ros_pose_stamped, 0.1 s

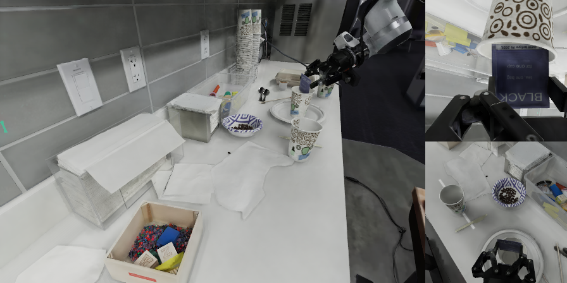R 530 -377 154, 64 59 -49, -73 66 -16, 63. Camera 402 504 413, 45 -71 -54, -85 -53 -1
pose: {position: {x: 0.5302, y: -0.3766, z: 0.1541}, orientation: {x: -0.385, y: 0.773, z: 0.140, w: 0.485}}
gripper: {position: 0.0634}

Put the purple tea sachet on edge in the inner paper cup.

pose: {position: {x: 0.5340, y: -0.3840, z: 0.1418}, orientation: {x: -0.370, y: 0.787, z: 0.176, w: 0.461}}
gripper: {position: 0.0225}
